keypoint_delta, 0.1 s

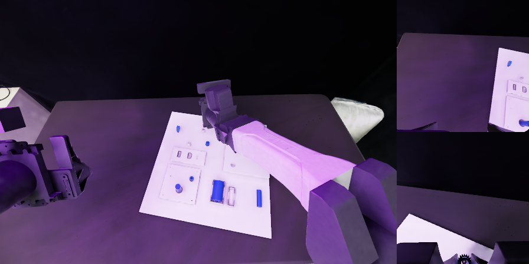R 37 501 367, -20 57 80, 97 2 23, 17. L -254 323 100, -6 68 73, 100 0 8, 74. Camera 554, 0 85 52, 100 0 0

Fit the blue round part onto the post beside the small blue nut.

R501511499518506500485505492 L500500500500500500500500500
